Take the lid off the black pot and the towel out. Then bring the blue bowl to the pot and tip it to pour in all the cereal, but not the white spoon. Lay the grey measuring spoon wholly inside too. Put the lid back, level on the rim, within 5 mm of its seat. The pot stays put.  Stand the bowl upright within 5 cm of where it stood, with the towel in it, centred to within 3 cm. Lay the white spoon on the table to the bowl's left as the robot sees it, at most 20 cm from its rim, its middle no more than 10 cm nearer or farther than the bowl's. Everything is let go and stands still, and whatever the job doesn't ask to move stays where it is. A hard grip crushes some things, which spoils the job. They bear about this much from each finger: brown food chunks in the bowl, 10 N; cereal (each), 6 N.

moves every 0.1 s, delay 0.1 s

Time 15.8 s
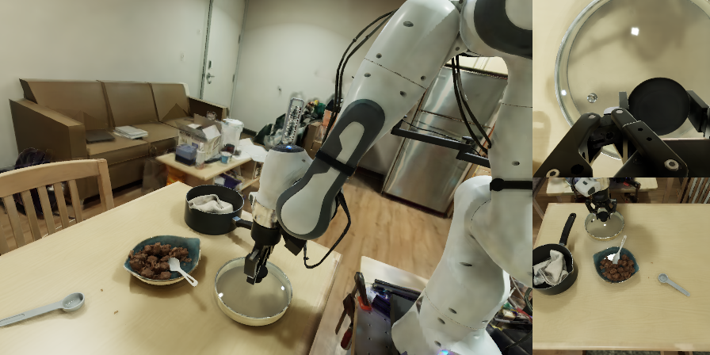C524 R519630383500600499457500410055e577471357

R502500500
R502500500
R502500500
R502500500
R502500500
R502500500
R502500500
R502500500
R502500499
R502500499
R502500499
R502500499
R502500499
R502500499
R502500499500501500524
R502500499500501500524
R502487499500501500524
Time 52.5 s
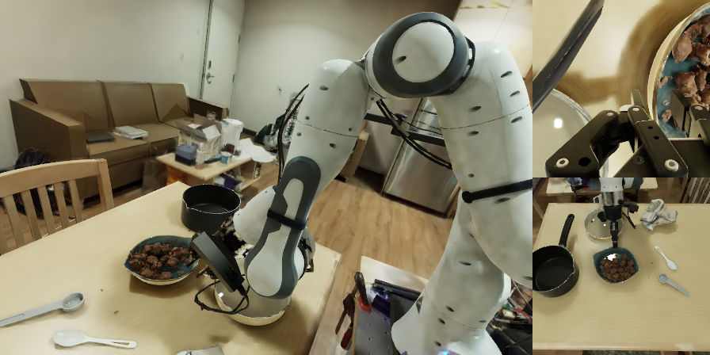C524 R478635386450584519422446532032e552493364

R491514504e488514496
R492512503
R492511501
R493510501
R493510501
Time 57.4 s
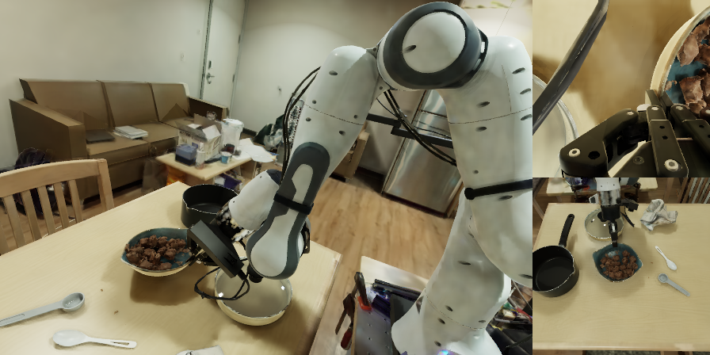C524 R475629388450586513418448524005e559488367

R513446538502479503495
R511455536502481504495
R507462530501482504495
R501466529501482505495
R495467531500482506495
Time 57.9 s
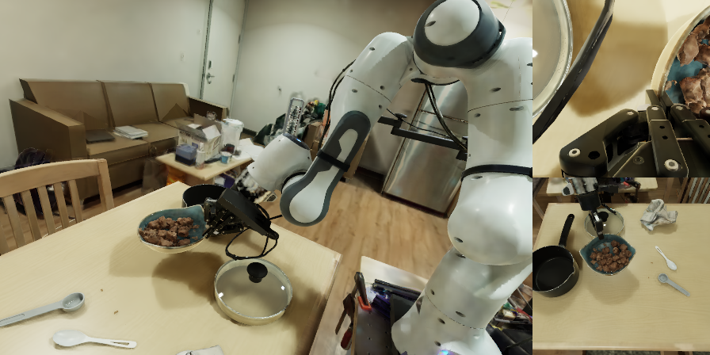C524 R483616401451587500413451501005e583481387

R491467538499478508495
R488466544498475510495
R486464553497471512495
R483462559496470514495
R482462563495469514495
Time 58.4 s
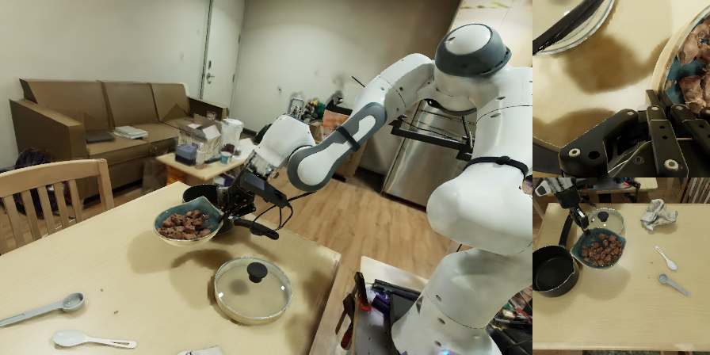C524 R490612413459590487413457475005e608491406

R482464564494469514495
R484466567494470514495
R486468570494470513495
R489470577495472512495
R492472583495474511495
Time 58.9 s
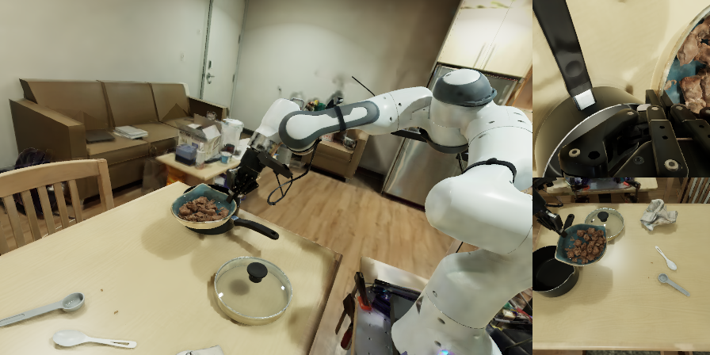C524 R494607435467588467431454444005e621511419

R492476587498483508495
R493480589501490506495
R494486587505496503495
R496489584507499500495e456507500
R497491574507500500495e459506499
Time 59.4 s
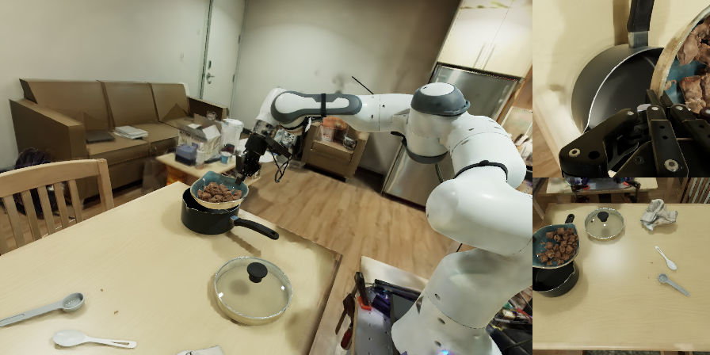C524 R497604462475589462443455431005e612520423

R497492566507501500495
R498491556506501501495
R499491549505501501495
R499493541504501502495
R499496536503501503495
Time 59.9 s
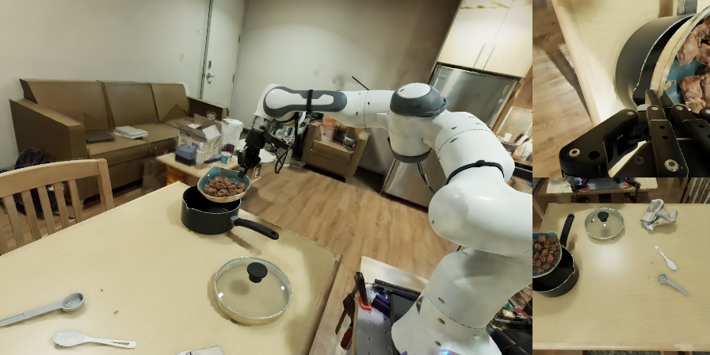C524 R499606480481593469441464428005e601522423

R498499530502501504495
R498502526501501504495
R498501521501501504495
R498498518501501504495
R498496516501501505495
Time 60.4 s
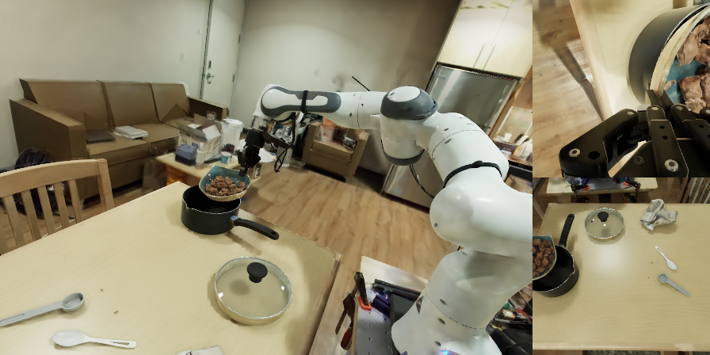C524 R499607485482594470441465427005e596525423

R499494516501501504495
R500493516501501504495
R499493515501501504495
R499494513501501504495
R499496508501501503495
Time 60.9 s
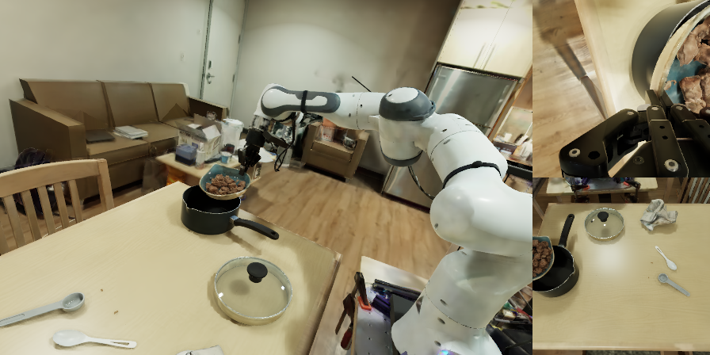C524 R499607488481594471441465427005e596526423

R497498503
R496499499
R496500498
R497500499
hold
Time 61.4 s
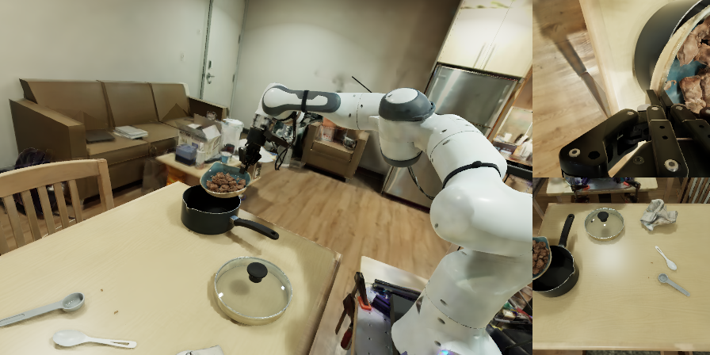C524 R499606489479594471441465427005e596526423

hold
hold
R501499498
R501495497504500497495
R501492496508500493495
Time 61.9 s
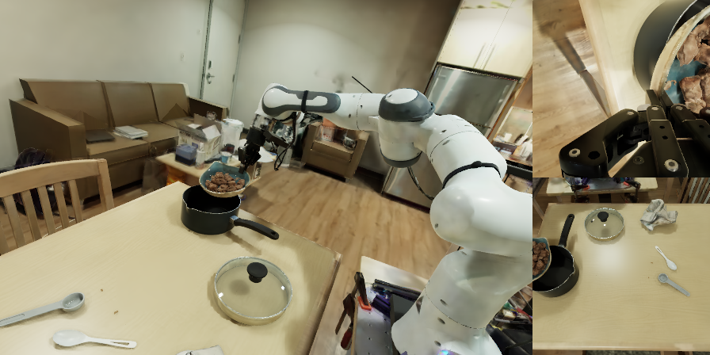C524 R498606489478593472441465427005e596526423

R501487495513500488495
R504483496517500484495
R504480497519501482495
R505480498520501481495
R506481499521502481495
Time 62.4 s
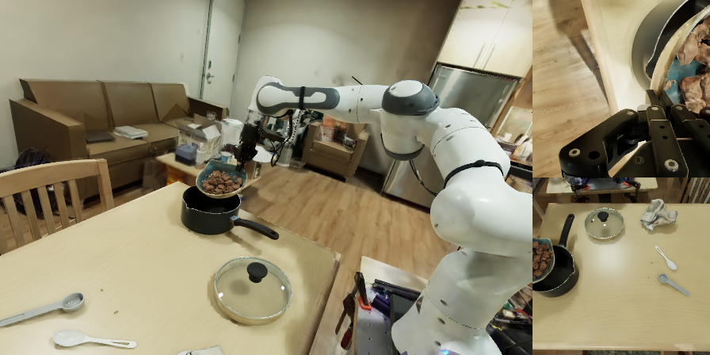C524 R495602486486597482440477423005e594520421

R507481501521502481495
R507480501521502482495
R507479502521502482495
R507479501522502482495
R507479500522502482495e476469474
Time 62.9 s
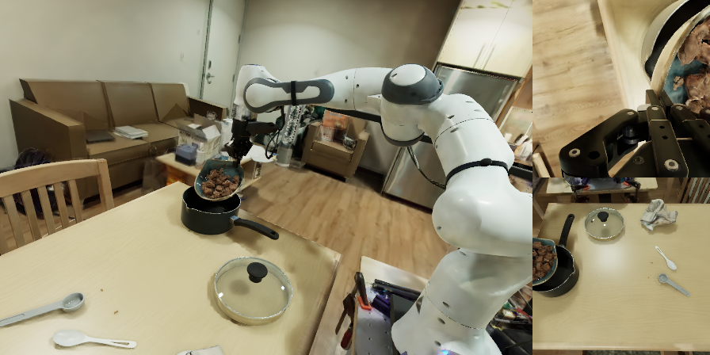C524 R492597483502600499438501421005e588512416

R506479499522502481495
R506477498522502481495
R504475498522501481495
R503474498522501482495
R502474499523502482495
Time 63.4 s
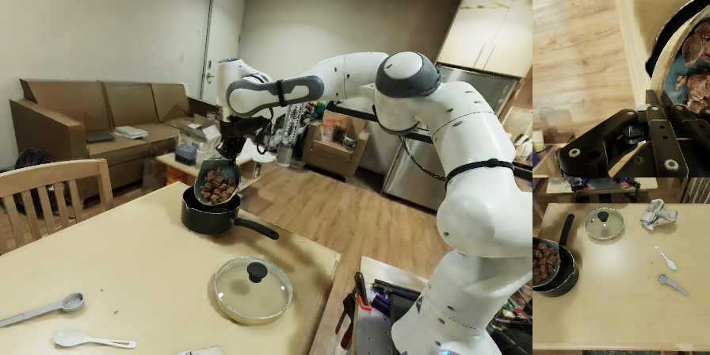C524 R488594478519597517441525423005e579506409

R501473499523502483495
R499472498524502483495
R496470497524502483495
R493468496525502482495
R490467494526501482495
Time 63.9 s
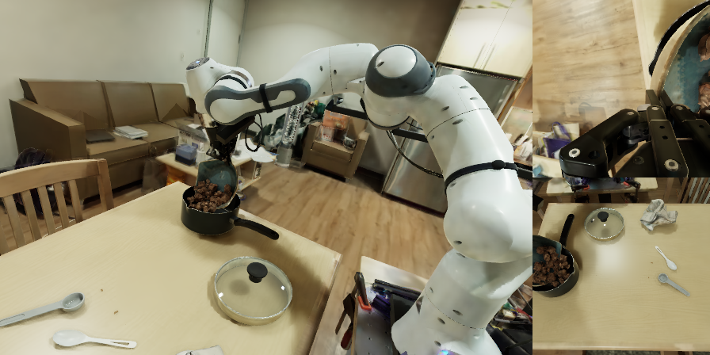C524 R485591472535587535447549430005e569505402

R486468492527501482495
R483470491527501482495
R481474490527502482495
R479478489528502482495
R481482491526502484495
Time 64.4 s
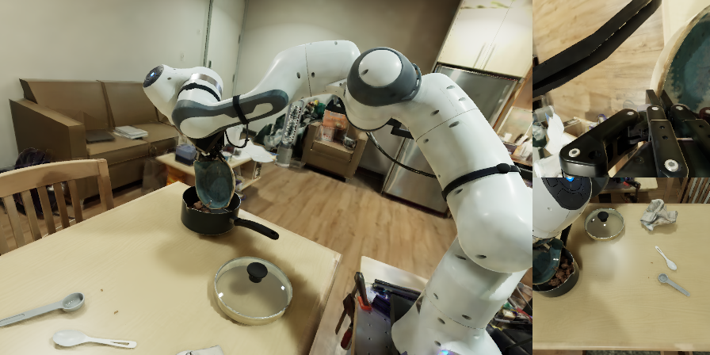C524 R479585463550567554461574444005e556509392

R482484494523502486495
R489484501518502490495
R494482507514503494495
R499480512510503496495
R501478513509502497495
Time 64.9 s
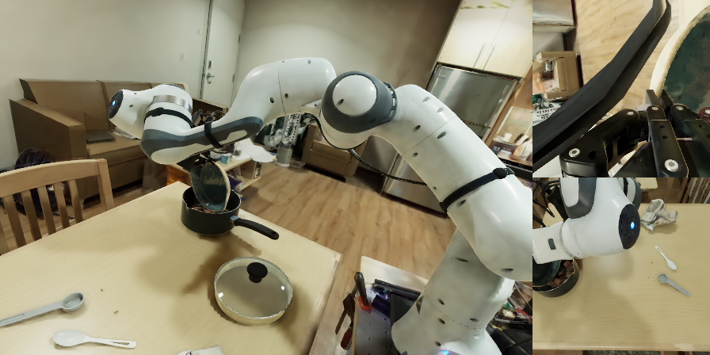C524 R474587457558552563471585456005e545519383

R502478512508501497495
R501479510508500496495
R500483507507500497495
R499489503505500498495
R499496500
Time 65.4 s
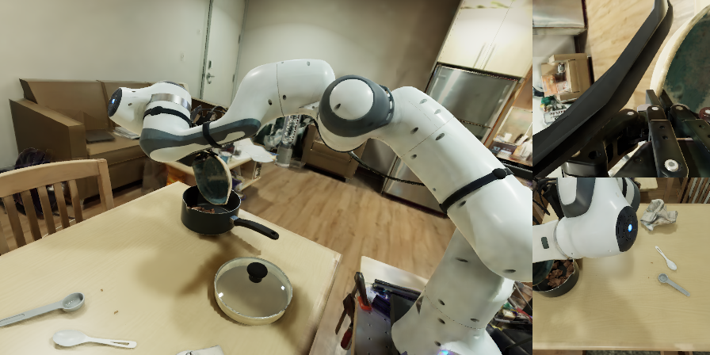C524 R474582460559547565472588462005e544521382

hold
hold
R501501502
R501500502
hold
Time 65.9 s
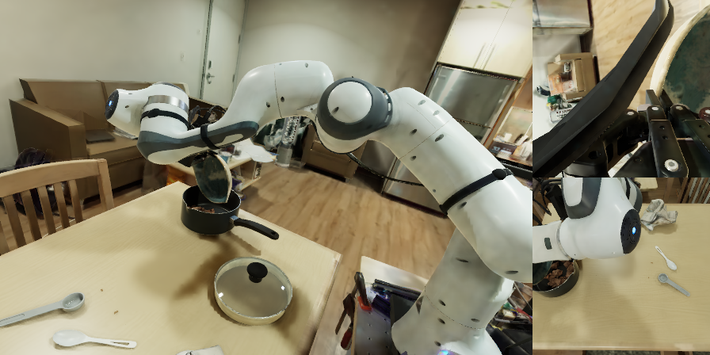C524 R474581460560545566473589464005e543522381

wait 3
R501487500
R500472500
R500459497497500502495
R501450493494500504495
R502459480490500508495
R504472469486500511495
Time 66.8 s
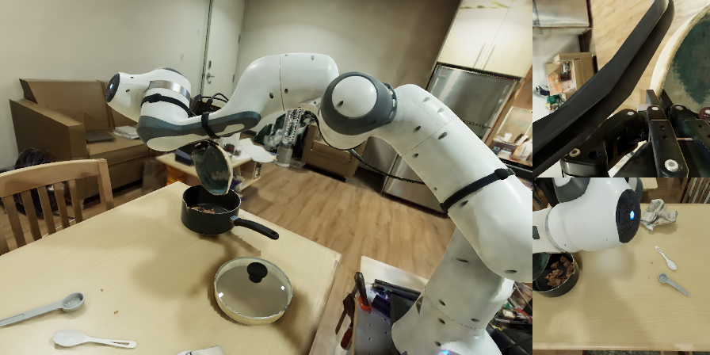C524 R473572461559548565471588462005e545518382

R507493454480500515495
R509508445476499519495
R509521441472499524495
R512526440471500527495e567432518
R515528443470503528495e570437516
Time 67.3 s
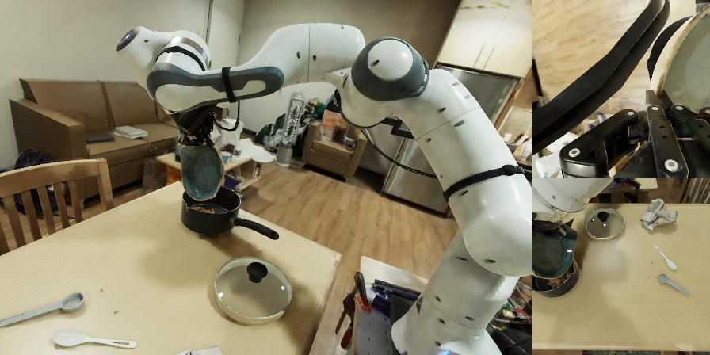C524 R471571446545576548455565439005e555504386

R518529444471507528495
R518528446472512528495
R517529446473517528495
R514528447475522529495
R512527448476525529495
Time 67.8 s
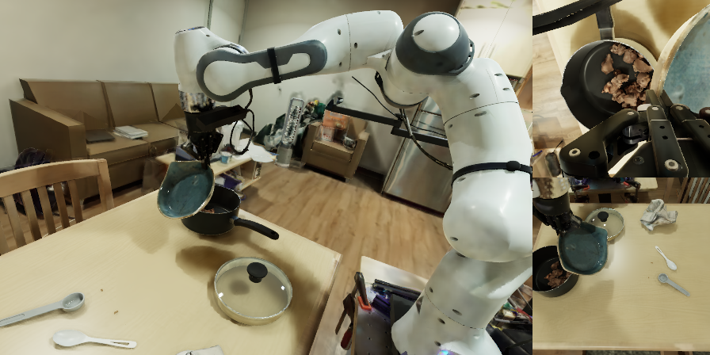C524 R473583431516598511435519427005e576490394

R510526449478528529495
R509525450480530529495e550473494
R508525452483533529495e542476490
R508525454485535528495
R509524457488536526495
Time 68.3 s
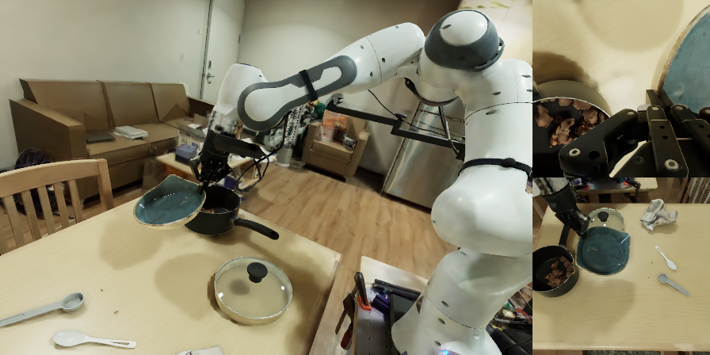C524 R473596416478596485419473448005e592486399

R508523459490536524495
R507522464493536519495
R507522468495537514495
R504520473498536508495
R501516477500535505495
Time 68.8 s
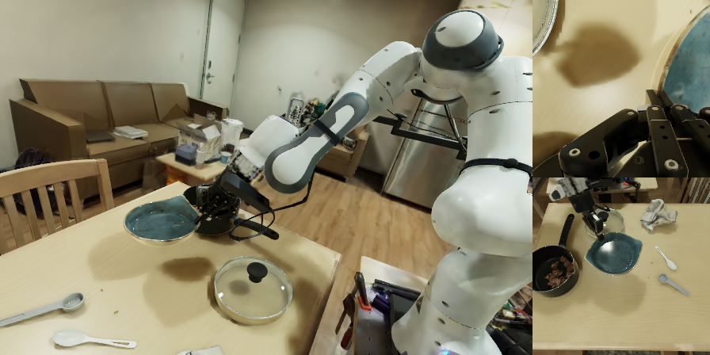C524 R476612400450586487416448482005e591485397

R499512480502534504495
R498510481503535504495
R500513484502533504495
R502516485502531504495
R503518491501526504495
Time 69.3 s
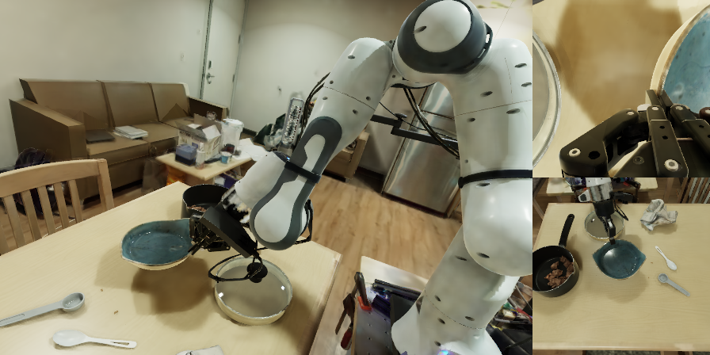C524 R475624389449586506415448510005e567485378

R503521498500523504495
R502521504500519504495
R500519509500517504495
R498515511500514504495
R497512511500512504495
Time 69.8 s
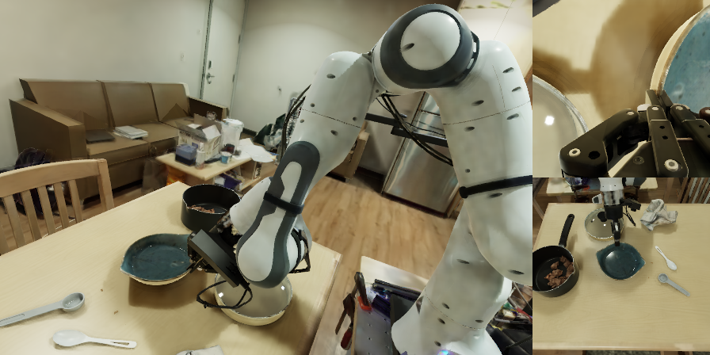C524 R477634384451586515418449524005e556491369

R497508510500510504495
R497505510500509505495
R497503509501509505495
R498502508500508504495e492507494
R500501506500508503495
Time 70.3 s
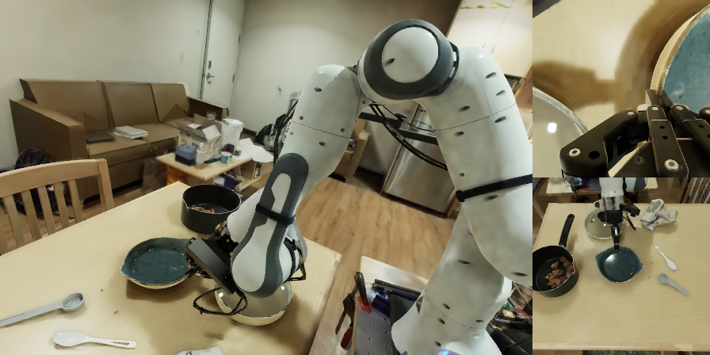C524 R476638386450585517419448526005e552496370

R501500505499507503495
R501500504499506503495
R502500505499506503495
R502500504499506503495
R502500504499506503495
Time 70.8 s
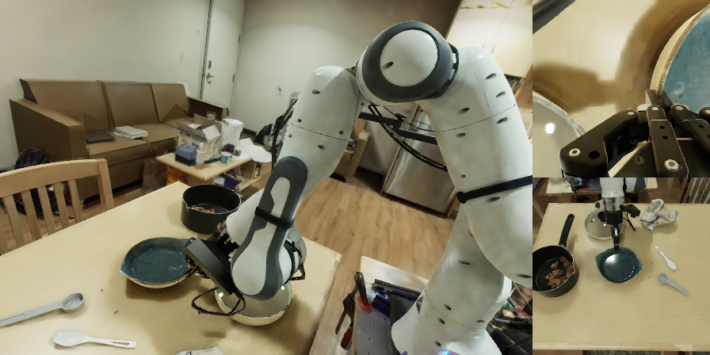C524 R476639386450585518420447527005e551496368

R502500504499506502495
R502500503499504501495
R502500502
R502500501
hold
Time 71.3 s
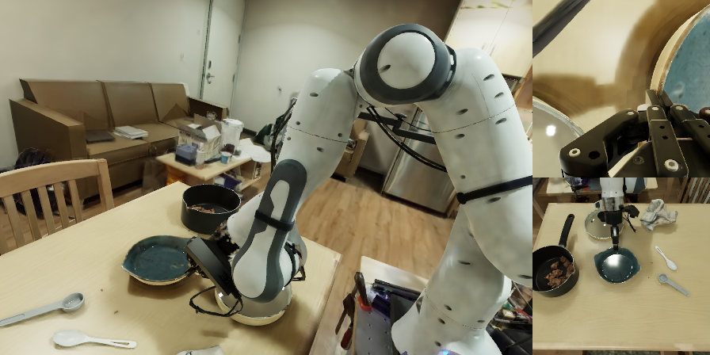C524 R476639387449584520422445531005e550497368

hold
hold
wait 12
R502500500500500500527
R502500500500500500527
R501500500500500500525
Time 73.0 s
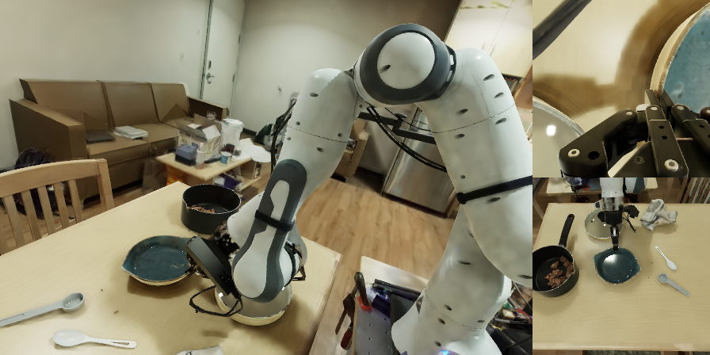C524 R476639387449584520422446531011e550497368

R499499500500500500517
R498498501500500501508
R497498501
R497498501
R498498501
R498498500
R498498500
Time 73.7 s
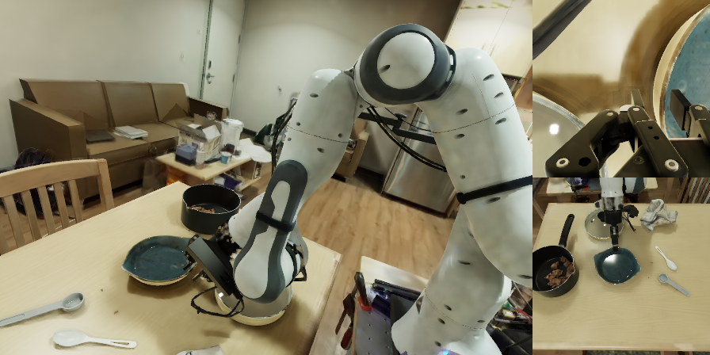C524 R477639387449584520422446531032e550497368

R498499499
R498499499
R506488496
R514477494
R524462486499493494500
